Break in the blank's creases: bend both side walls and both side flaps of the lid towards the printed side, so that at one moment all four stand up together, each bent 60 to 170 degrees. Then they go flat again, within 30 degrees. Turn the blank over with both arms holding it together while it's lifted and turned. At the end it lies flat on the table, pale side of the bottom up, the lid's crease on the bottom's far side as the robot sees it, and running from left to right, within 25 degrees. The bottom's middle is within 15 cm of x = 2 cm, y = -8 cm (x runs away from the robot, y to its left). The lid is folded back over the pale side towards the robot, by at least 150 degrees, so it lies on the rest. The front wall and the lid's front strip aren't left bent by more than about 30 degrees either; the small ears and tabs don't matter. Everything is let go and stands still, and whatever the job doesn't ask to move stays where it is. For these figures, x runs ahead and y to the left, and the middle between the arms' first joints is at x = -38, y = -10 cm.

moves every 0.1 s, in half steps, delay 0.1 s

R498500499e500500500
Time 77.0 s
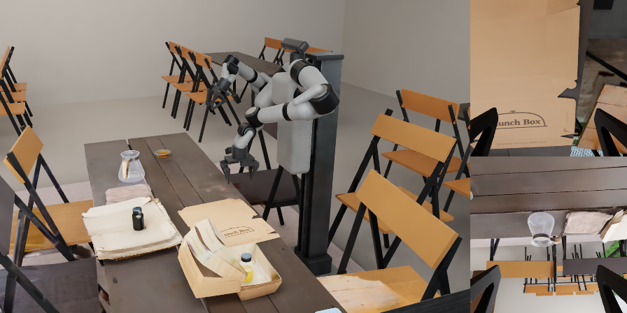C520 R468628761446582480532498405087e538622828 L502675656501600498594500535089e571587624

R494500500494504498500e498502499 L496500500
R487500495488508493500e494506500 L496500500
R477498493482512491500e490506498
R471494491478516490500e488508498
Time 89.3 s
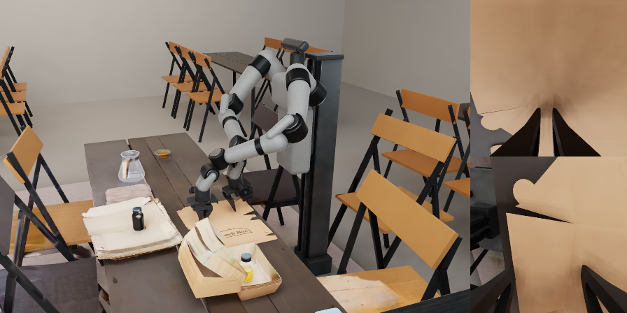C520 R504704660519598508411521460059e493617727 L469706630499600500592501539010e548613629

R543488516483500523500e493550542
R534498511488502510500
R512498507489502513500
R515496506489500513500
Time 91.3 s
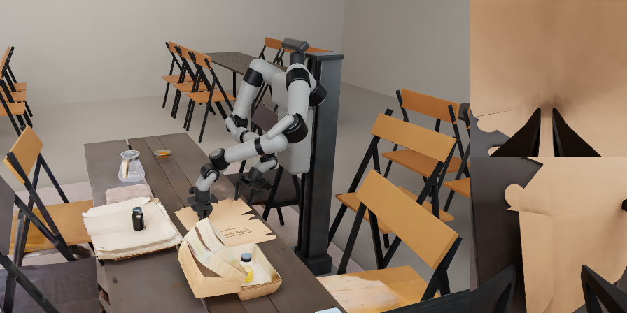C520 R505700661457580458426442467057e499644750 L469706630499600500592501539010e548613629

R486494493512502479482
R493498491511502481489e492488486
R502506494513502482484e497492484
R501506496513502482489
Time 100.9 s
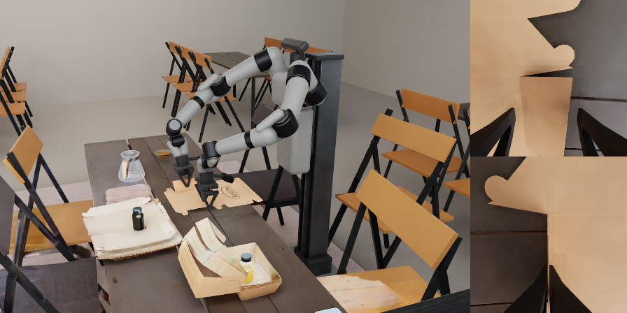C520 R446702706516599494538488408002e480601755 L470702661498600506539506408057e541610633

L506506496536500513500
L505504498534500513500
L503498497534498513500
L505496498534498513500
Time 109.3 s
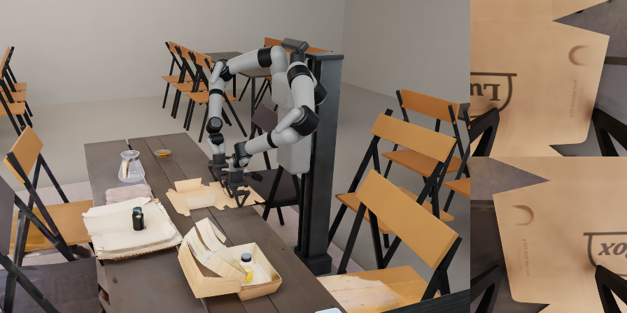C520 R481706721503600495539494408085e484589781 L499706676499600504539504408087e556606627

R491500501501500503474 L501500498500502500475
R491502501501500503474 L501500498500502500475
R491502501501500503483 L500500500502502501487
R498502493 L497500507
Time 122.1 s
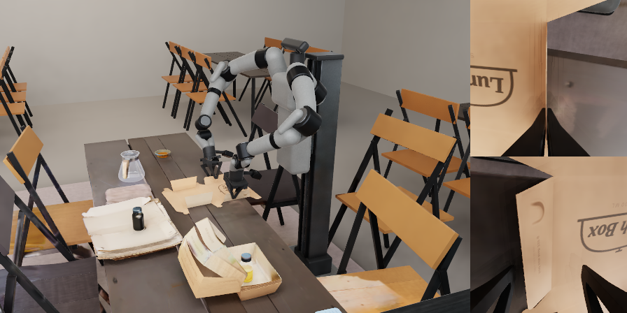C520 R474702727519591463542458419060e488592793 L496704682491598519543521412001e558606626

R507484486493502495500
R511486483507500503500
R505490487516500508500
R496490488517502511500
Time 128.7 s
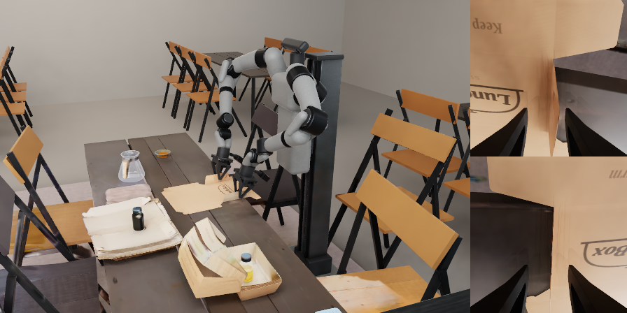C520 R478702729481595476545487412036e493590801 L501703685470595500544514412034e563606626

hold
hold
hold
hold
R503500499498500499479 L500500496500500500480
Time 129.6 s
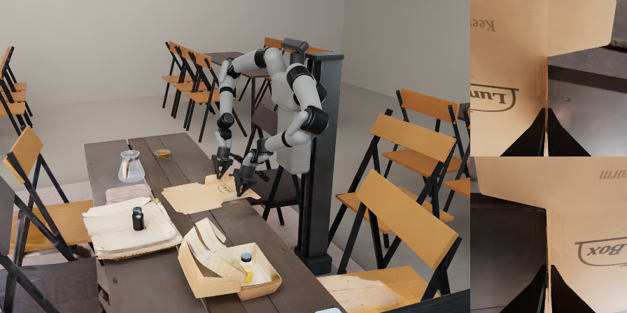C520 R479702728481595475545485412003e493590801 L501703684470595500545514412001e564605626

hold
hold
hold
R501492503486500493499 L499490497514500507500
R500482504471500485499 L500480496529500513500
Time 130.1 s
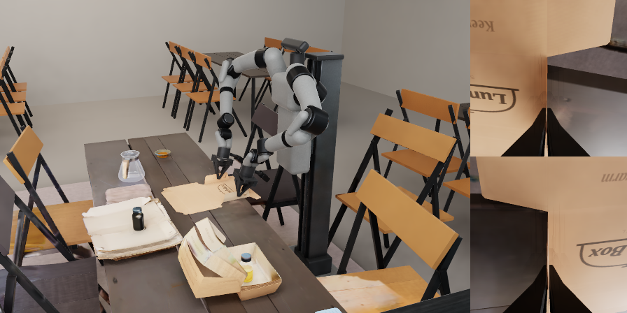C520 R479702729482595474544484412002e494590802 L501703684469595501545516412001e565604626

R496474505467500481499 L501474492535498515500
R497476507469500480499 L496470492535498515500
R499476508468500477499 L499472491533498515500
R501476509468500477499 L501474492534498513500
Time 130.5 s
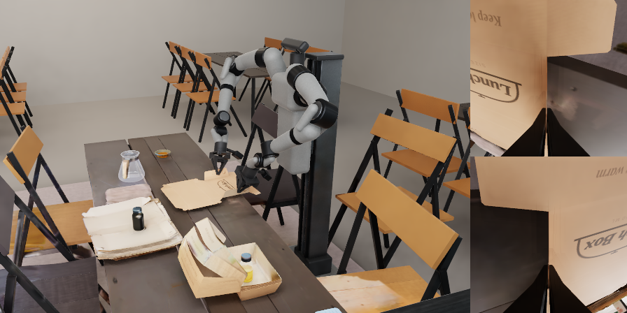C520 R478697730493588453541460418002e497588806 L501697683459588524541542419001e572599624

R504474508469502475499 L503474493534498513500
R502474505469502475499 L502472490534498513500
R505474504469502475499 L500472487534498511500
R506474502469504475499 L499472487536498511500
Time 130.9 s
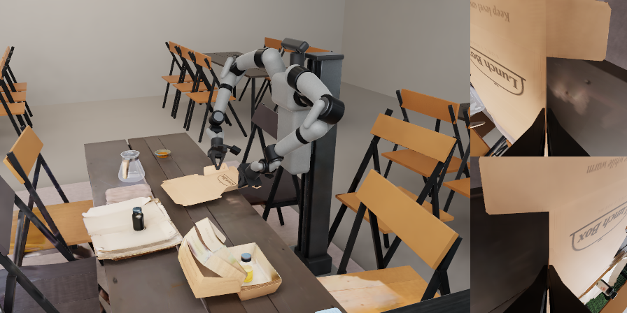C520 R478691730505575434532436430002e499588808 L502691683451575545537564433001e576595624

R507470498469504474499e508526518 L501472485537498510500
R509470499471504474499e522550543 L501472485536498507500
R515472499472506472499 L499470487537498505500
R525480507473508469499 L505470493537500503500
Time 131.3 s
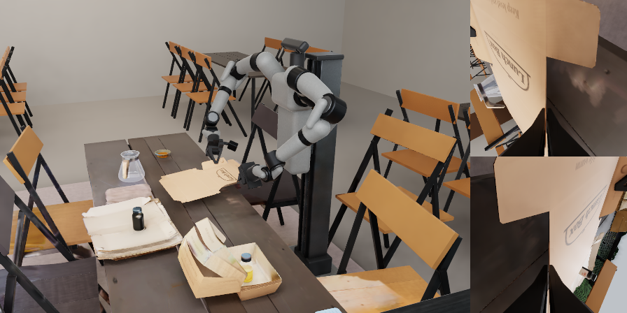C520 R476683728513557419519418446002e501595813 L500685679445557561531582452001e578595624

R529480509477510466499 L507468494537500499500
R528474504477510464499 L504462491538500495500
R529470502482510461499 L514466490538496489500
R532464495484508458499 L527478491539496481500
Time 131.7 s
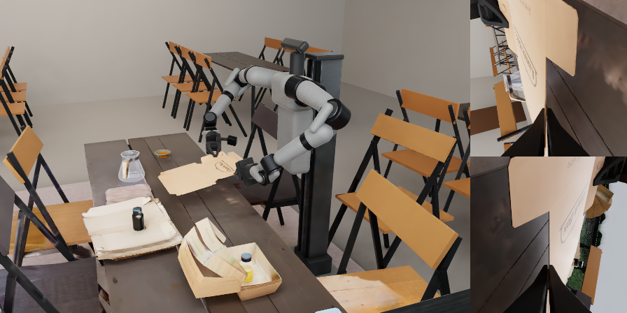C520 R477675727515539409499408460002e506604821 L498674677445538574529592474001e581599622

R522458493491508460499 L523478489534498472500
R510452491497508463499 L511470489528500470500
R502468494499504480499 L501478492513502483500
R499486497 L501492498
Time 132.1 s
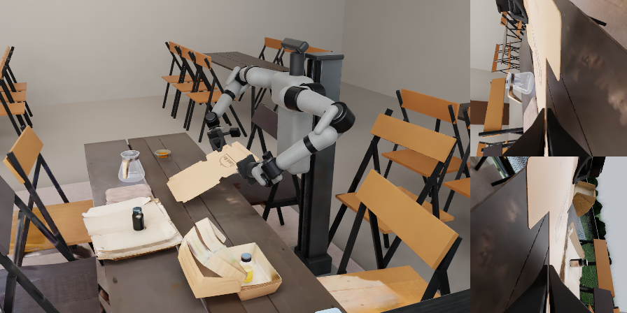C520 R481668726518529406471410467002e507602821 L500668674448528581544590496001e584601621

L504504501
L504504501
L506504502
L505506504
L504504501
L504502501
hold
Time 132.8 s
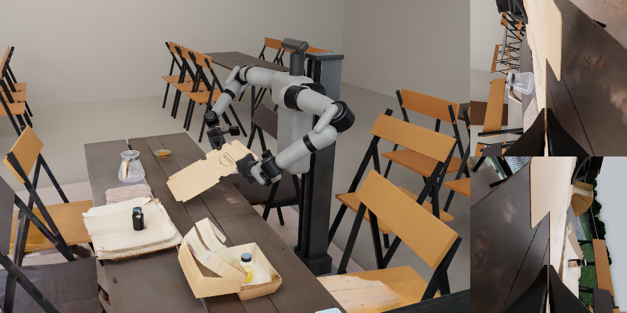C520 R481667726518528406470410467002e507601821 L500667674449529581544590496001e584600621

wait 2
R497466501504502484499 L498470499507498486500
R496434500506504468499 L496436499519496473500
R484422496505506463499 L486422493521494472500
R485432494503508463499 L485430490521492472500
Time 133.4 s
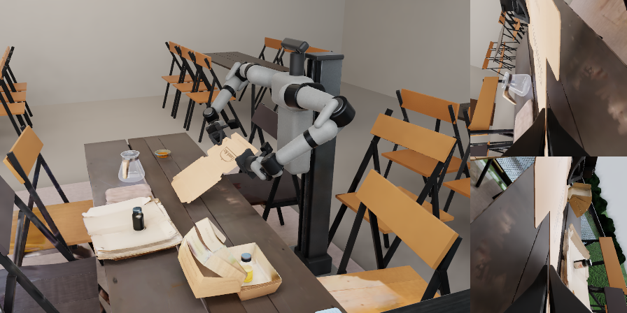C520 R481659726521527406456417466002e507596821 L500660674451528583556583505001e584596621

R485444494503510463499 L488442493524490471500
R482452496505510463499 L486450493524490471500
R481454495505512463499 L483456494522488470500
R481458495505512463499 L485458494521488472500
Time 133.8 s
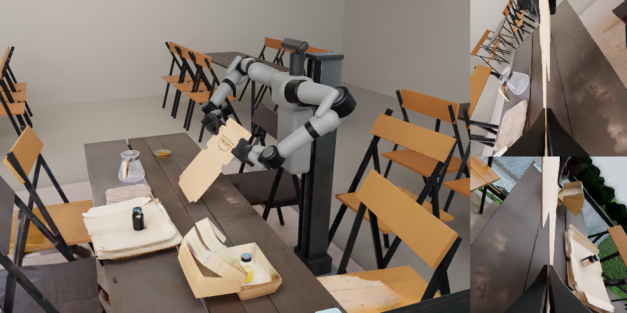C520 R478648725522524405433434467002e509589821 L497648672452524584572566522001e584588622

R479464494504514465499 L482464491521484472500
R475468493504518465499 L478466490521482472500
R475472493507520464499 L476468489520482469500
R471472491507520464499 L474470488519482471500
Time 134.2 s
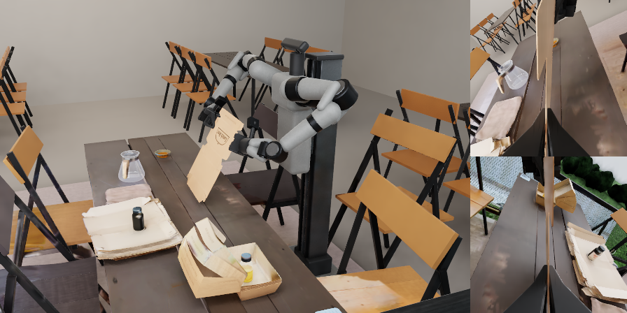C520 R475640723518520404415455474002e511584821 L494641671448521583580545539001e586582624

R469476491508520467499 L472472489518480470500
R469480492511520466499 L472476489518480468500
R471482491513518466499 L472478489516480468500
R469484491513518466499 L472480489514482469500
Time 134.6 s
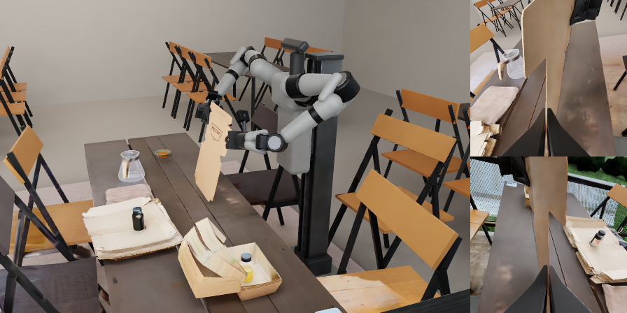C520 R469635720510521403404478485002e513579821 L488636668441522578581520555001e587576626

R469492491513518464499 L471486487513484466500
R467494490515516465499 L469490486513484466500
R466502487515514465499 L466496487513486466500
R464508489517512466499 L463500486511486466500
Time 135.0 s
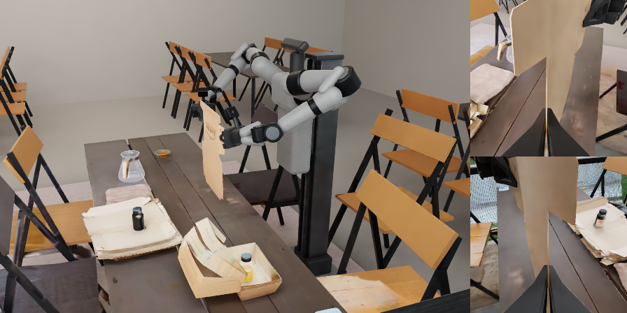C520 R464633718505528404400505496002e514576821 L483634666439529574576494565001e588573627

R464518489518512464499 L463510486511488466500
R460522487518512464499 L461516485511488466500
R458528486518510464499 L459522485511490464500
R456532486518510464499 L456524486511492464500
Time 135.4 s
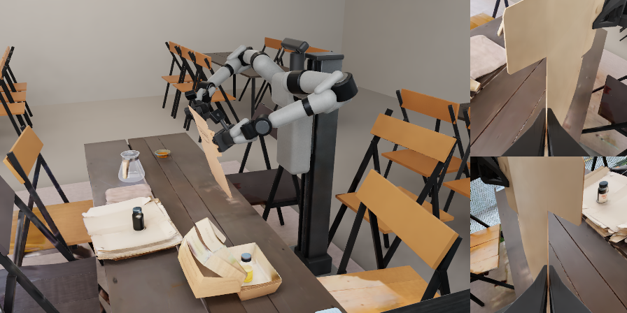C520 R457637715507538408405530505002e509580819 L477638664443539572565469569001e584578625

R454534485518506464499 L452528484513494464500e444552485
R455538483518504464499 L452532486513496464500e433552492
R452548484516504463499 L447532487512500468500
R453552482515502465499 L450540485512500468500
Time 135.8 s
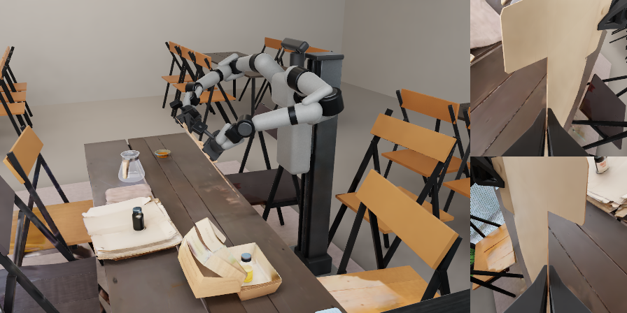C520 R449644712515547413416552513002e499590813 L469646660452547574551447567001e574590622

R472538489509500476499 L466530489508500479500
R474540490508500479499 L469532492507500481500
R470552489511500472499 L464542489509500476500
R467554490512502474499 L463546486508498478500
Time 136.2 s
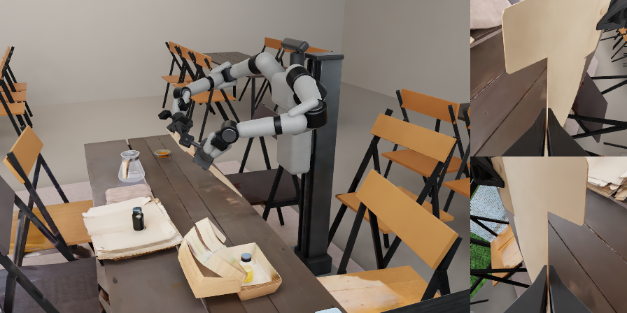C520 R442653709524549416426565517002e490598804 L462654658461549578541434563001e562599623

R474554490511500476499 L467546492508500478500
R471558487510500474499 L464548489508500478500
R468562488512500474499 L460550487508500478500
R476566491512500474499 L467554492508500478500
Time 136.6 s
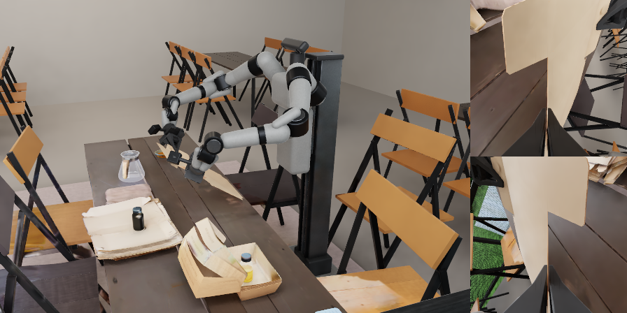C520 R436665706533550420438575522002e483606790 L456666655470550581529423558001e547608628

R478566490511500476499 L469556492506500479500
R479568492511502476499 L471558493506500479500
R489546494509502482499 L480538497504498484500
R491542496500502504499 L482534497495498507500
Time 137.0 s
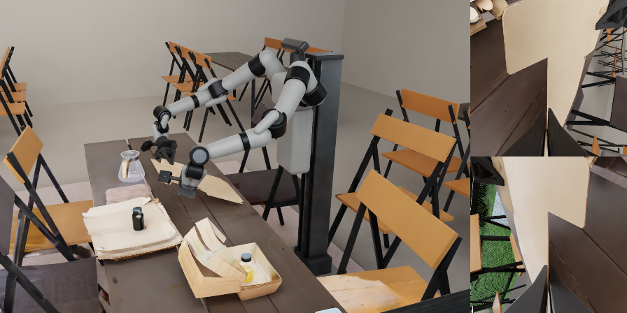C520 R431678705541549423450582526002e479611774 L451679653478549584517417553001e532612637

R487546495492502522499 L479538492490498526500
R494548498486500531499 L491544495485498533500
R507544505486502531499 L506546500488498532500
R514534507484500530499 L513534500489500534500
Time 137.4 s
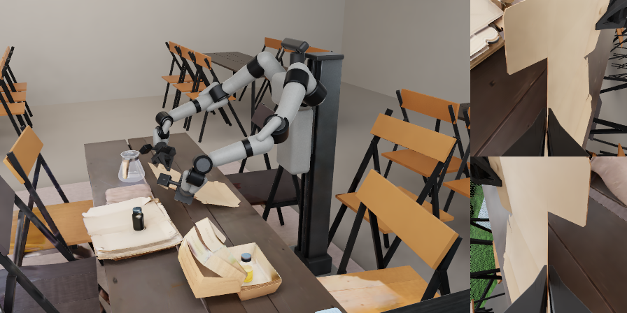C520 R427684703531551419435573521002e480616776 L448685652468550580531425559001e535617636

R515532510482498532499 L516532502489502534500
R519530511482496530499e533542555 L519528505491504535500
R521528512482496530499e533540549 L521526506491504535500
R521524512482494530499 L519518507491506535500
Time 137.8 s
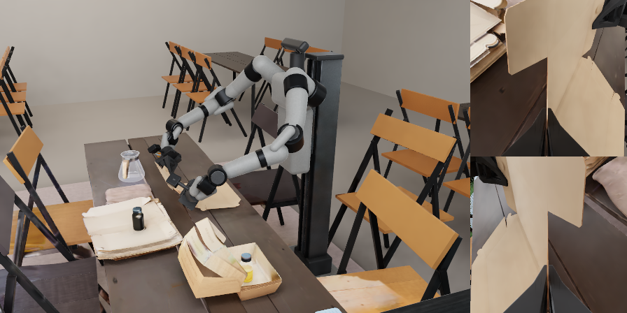C520 R430688704522546414419557510002e486623788 L450690653457545578552442562001e547623631

R517512513482494530499 L516510508491508535500
R519508511482490530499 L516504508493510536500
R520504510482486530499 L518502509494512534500
R524506511483484528499 L521504506492514531500
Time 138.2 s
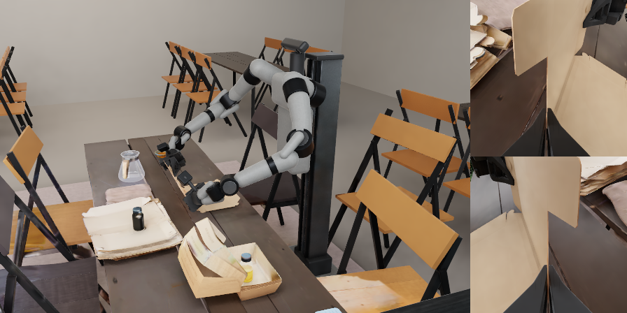C520 R433689706517538409407537498002e491628795 L453690654451537579570462561001e555627630

R526504512483482528499 L522504508492516531500
R526504512484480526499 L522504508492518531500
R522504510486480527499 L522502510492520531500
R515506510488482527499 L517502506489520530500
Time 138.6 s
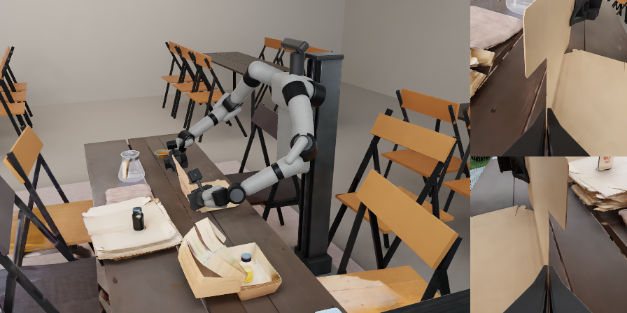C520 R437689707523530407403514481002e494632796 L457689656453530583584485552001e558631631

R515504510487482529499 L514502507489518530500
R515504510487480529499 L512504507489518530500
R514506509489480528499 L514508507488520527500
R512508509491480529499 L512508507486520527500
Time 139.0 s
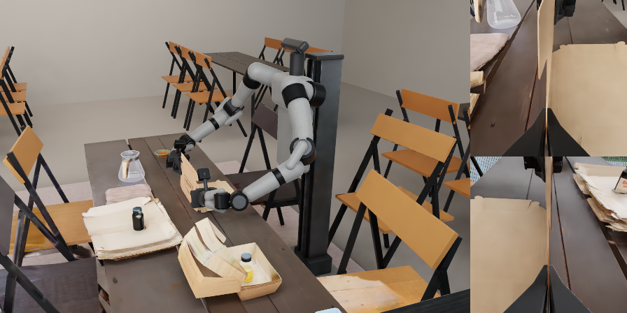C520 R441689709530527409407490466002e495636794 L461689657460528587592510539001e557636633

R512504507491480531499 L511506506485520529500
R512506507493480529499 L511508506486520527500
R511506506495480530499 L512510509484520526500
R511508506497480531499 L512508509482520525500
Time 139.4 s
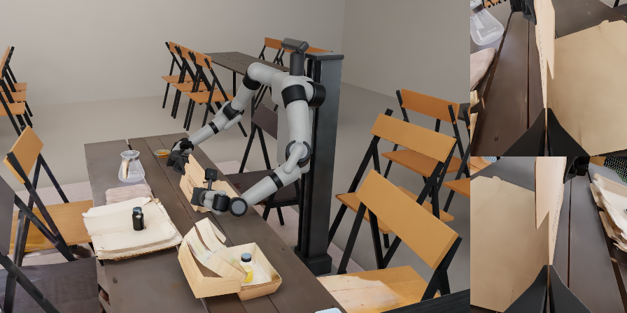C520 R444689710538530413418467453002e495639789 L464690658468530590592533522001e553639637

R511508504497480531499 L510508508480520525500
R511508504499480532499 L508508507478520524500
R513510505499482532499 L510510508478518524500
R511510506501484532499 L508508507476516523500
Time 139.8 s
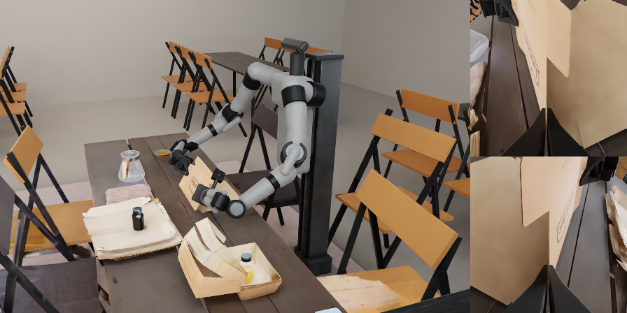C520 R447691711543538418437448443002e494641785 L467691659475539589585552501001e550641639

R511510504500484534499 L509508505476516523500e494494498
R509510504501486537499 L506508507476514525500e504502500
R510508502499488536499 L507510505476512525500
R511510504499488536499 L509512505475510527500
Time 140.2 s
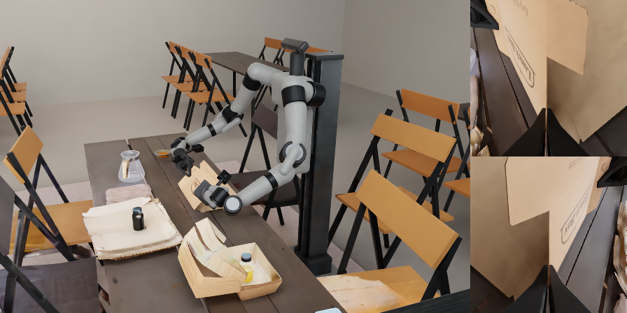C520 R449693712540551424461435435002e495643784 L469693661478551583573565479001e550642640

R514512503500488534499 L513518505476510525500
R515514501499490532499 L513520505476508523500
R512514502500494528499 L507514505480504520500
R512512502500496522499 L505512504485502516500
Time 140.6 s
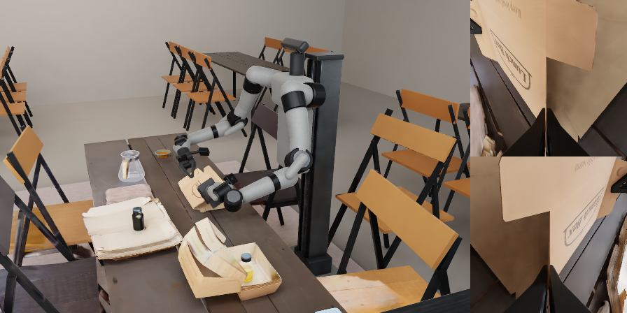C520 R452695713532561428484428432002e500649785 L471696662474562574558572461001e556648643

R508510501499498519499e524520505 L503512503489502513500
R506510500499498519499e522518504 L501510503489502513500e517518513
R506508502499498519499 L500508504488500515500e520518514
R504506500497498518499 L503508503488500515500
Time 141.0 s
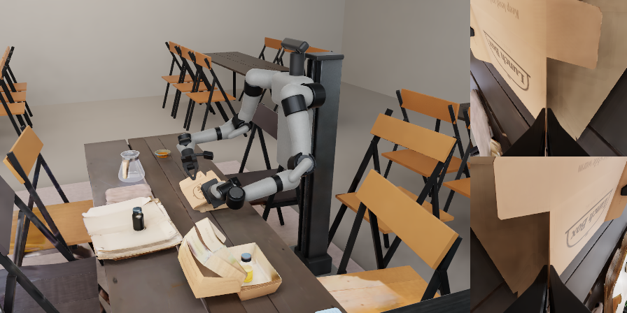C520 R453697714524566429497428431002e506654786 L472698663470566569549573452001e559653647

R505506498498498510499 L503506497493498508500
R503502497 L498502499
L494498500
L494498498
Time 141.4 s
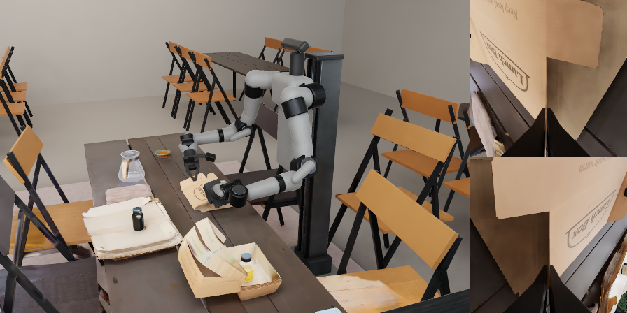C520 R454699713521568429503427431002e509656784 L474699663467568566545573448001e562656649

L494496498
L494498498
L494498498
L497498497
L497498497
L497498497
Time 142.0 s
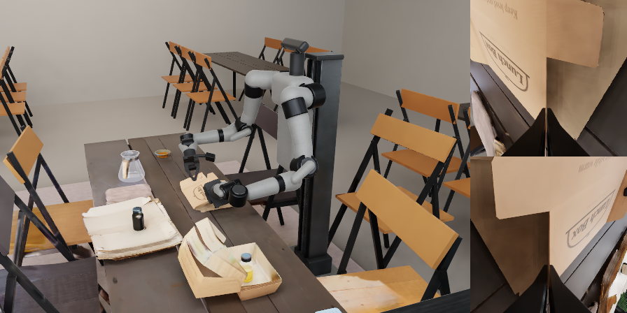C520 R454698714521567429503427432002e509656784 L473699663467568566545573448001e562656649

L497498497
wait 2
R501498503500500500515 L499498497501500498516
R500498504500500500515 L501498496501500498516
R494484515500500500513 L507484488500502500512
R490474526500502500505 L515474482
R489470536513498505500e481454563 L522468474487506495500e529452440
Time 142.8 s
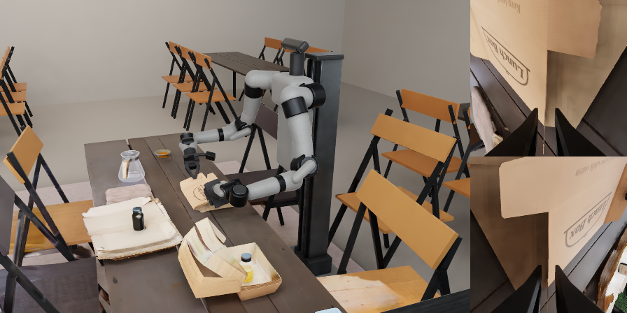C520 R454697716521567429503426432012e508655787 L474697660466568565547573449015e562654647

R489468536527494508500e473440571 L524466477476512491500e530436430
R493470506535492515494 L509470505468516488491
R502478473537494516494 L492478533467514485491
R511512466524494509500 L493508547478514490500
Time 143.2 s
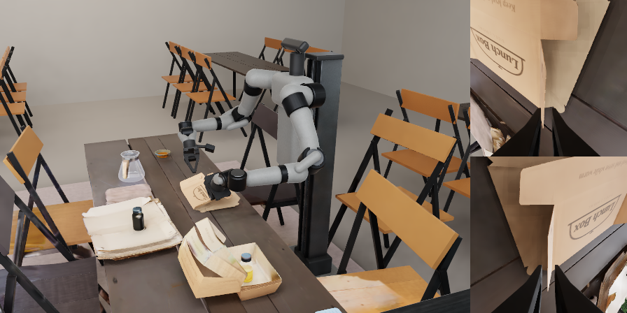C520 R453691719519579442512440421009e505647796 L475692658474580553548559435006e566645637

R501536485513498505500 L500534523489508496505
R497552501513502500500e499510485 L505550510493504495505
R504536495508500501500e498506489 L507538520498506495500
R500526494 L506528517e493504506
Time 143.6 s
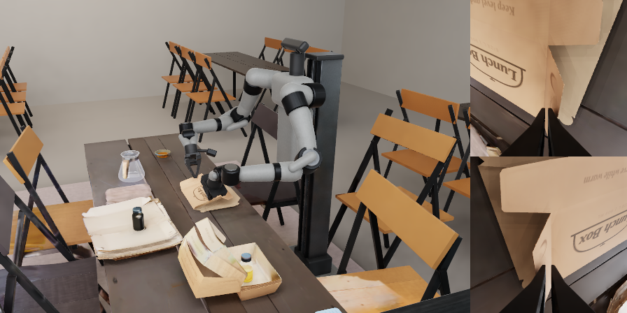C520 R455697716518586452517449416005e503647794 L473696661478586546548551428003e563646638

R495518496 L508524514
R498520499 L506520513
R496514500 L506514513
R497514501 L506514513
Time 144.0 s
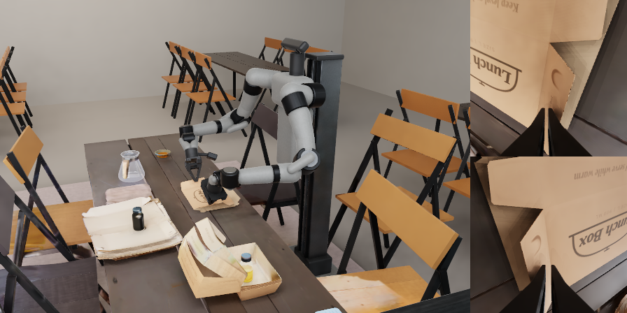C520 R455700715518586452518450416005e504649792 L474701661480587545548549427003e562647639

R497510501 L507508511
R498512499e494494504 L507510511
R498512499e494492504 L507512511
R497516503 L507516511e501496496
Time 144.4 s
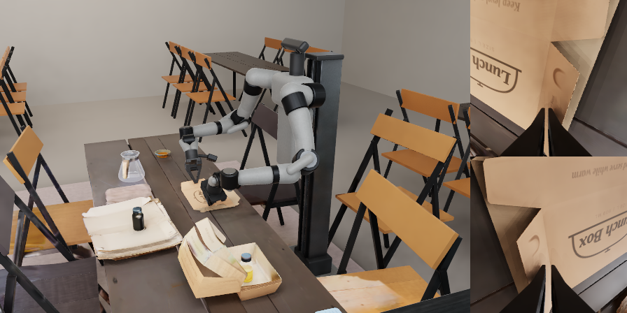C520 R456702714518585451518448416005e504649791 L473702661480587545548549427003e562647640

R490510503 L508512512e503492493
R493506502 L508506512
R496502500 L507502505
R496500499 L506502507
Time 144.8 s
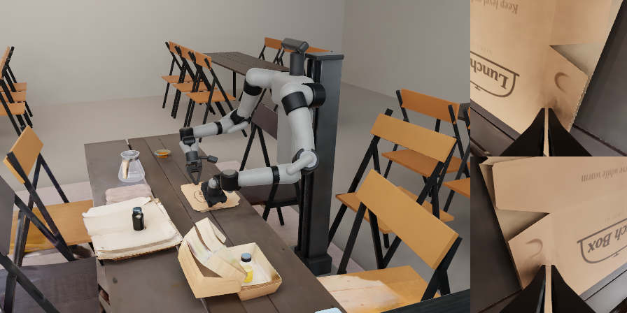C520 R456704715518586452518449416005e504649791 L473704662480586546547550427003e562647640

R496502500 L507502509
R494500498 L507502509
R496500499 L504502506
L502500505
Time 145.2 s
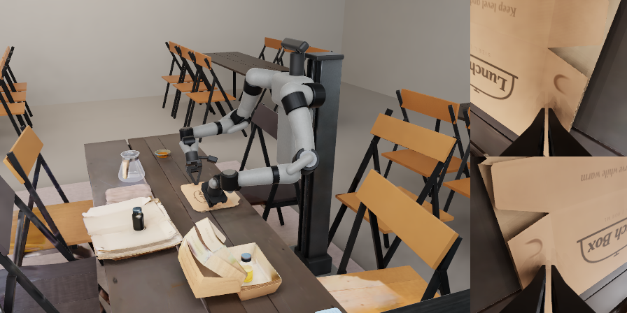C520 R456704715518586452517449415005e504649791 L474704662480587546547550427003e562647640

L500500504
L502500501
hold
R496468509502500501520 L505466493498500499522
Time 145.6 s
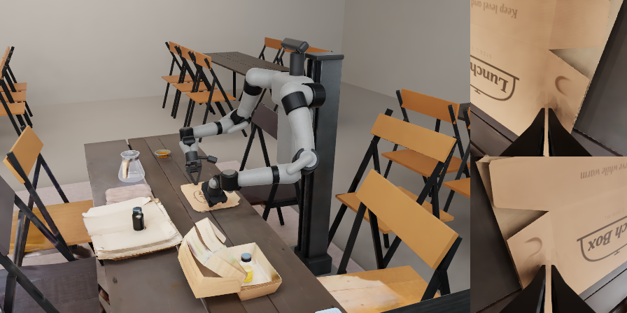C520 R455704715518586452517450415005e503648792 L474704663481586546547550427003e562646639

R496434518504498501520 L507432486496500499522
R486412544511496506540 L516412457488502498540
R480414565514496507540 L530414438484504496537
R481428578517496506540 L542430428483504494540
